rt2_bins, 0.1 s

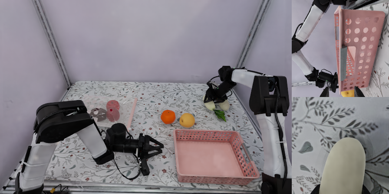R 532 -351 31, 24 29 -93, 14 -95 -27, 47. L 181 -40 87, -2 -99 -11, -1 11 -99, 32. Camera -181 6 668, 76 2 -64, 2 -100 -1

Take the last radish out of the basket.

0 128 128 128 128 128 128 137 128 128 128 128 128 128 164
